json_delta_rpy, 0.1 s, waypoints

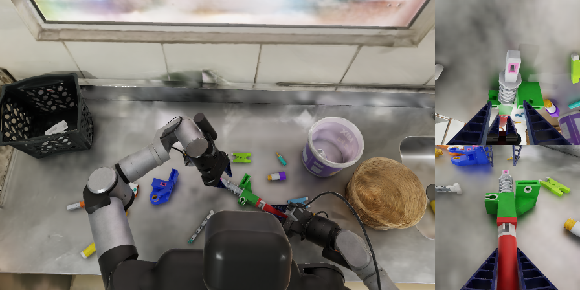R 273 -162 28, 45 78 -43, 86 -51 0, 24. L 357 -8 69, -18 -39 -90, 91 -41 -1, 44. Camera 7 32 1181, 40 0 -92, 3 -100 1

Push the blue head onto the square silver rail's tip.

{"right": {"position": {"x": -0.4, "y": -0.1, "z": -0.3}, "rotation": {"roll": -0.5, "pitch": 0.5, "yaw": -0.1}, "grip": 0.00}, "left": {"position": {"x": 2.2, "y": 34.3, "z": 33.8}, "rotation": {"roll": 4.2, "pitch": -1.6, "yaw": 15.6}, "grip": 0.43}}
